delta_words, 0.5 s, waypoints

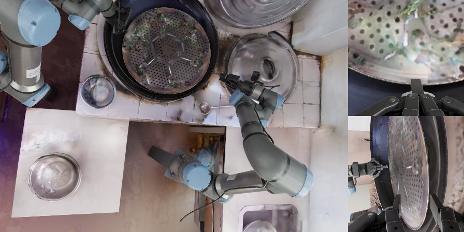R 584 1102 250, -75 48 46, 42 88 -23, 41. L 95 1237 492, 47 87 -16, -33 1 -94, 0. Camera 1551, 28 96 4, 96 -28 0

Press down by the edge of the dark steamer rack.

R right 0 open 1 L right 5 down 7 near 2 tipleft 1 open 1
